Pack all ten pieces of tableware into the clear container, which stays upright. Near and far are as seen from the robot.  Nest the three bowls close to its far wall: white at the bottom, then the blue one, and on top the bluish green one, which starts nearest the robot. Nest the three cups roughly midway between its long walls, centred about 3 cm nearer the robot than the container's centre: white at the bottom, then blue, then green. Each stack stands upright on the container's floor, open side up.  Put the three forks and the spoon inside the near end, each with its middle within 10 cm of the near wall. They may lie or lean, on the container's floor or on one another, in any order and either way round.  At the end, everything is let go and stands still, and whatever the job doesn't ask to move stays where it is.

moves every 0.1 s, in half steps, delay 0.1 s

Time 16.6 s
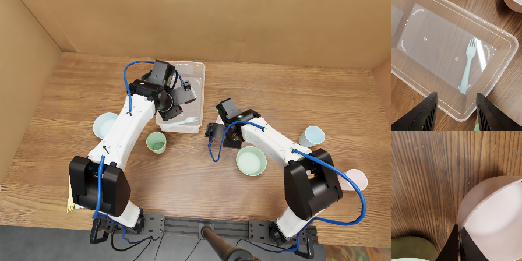C567 R536704325503598518510481598003 L482672343520592534545523414042

R508542497495502492498
R510534497495502492498
R512530495493502493498
R512528495493502493498
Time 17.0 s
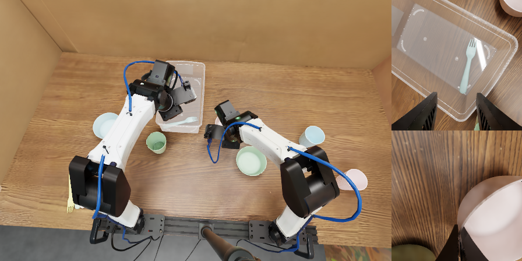C567 R535706326503598519509481598003 L482672343520592534545523414042

R510528495493502493498
R510528495493502493532
R512526495493502493532
R510520497496502494519
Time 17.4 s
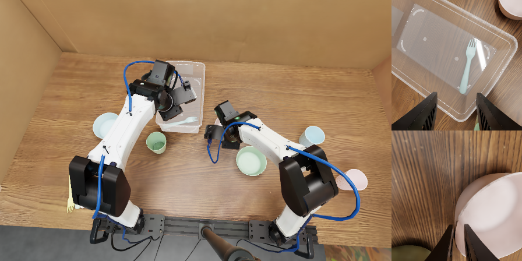C567 R536708325504598518509482598023 L482672343520592534545522414042

R506510500
R501472512506504502500
R498438522512504505500
R531418512511514507500 L523510488498504500500
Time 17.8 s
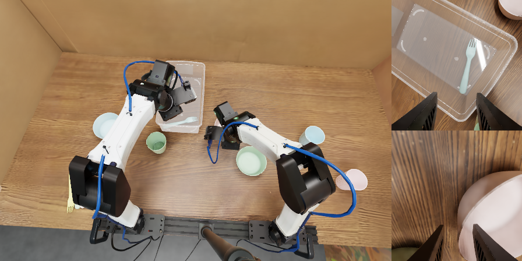C567 R537709325507598516509483598033 L482672343520592534545522414042

R563398505509524511500 L544520476496510500500
R605402484509544517500 L578530468496518502500
R635426461508560523500 L594532468498520502500
R646448438509576531500 L616538467500526502500
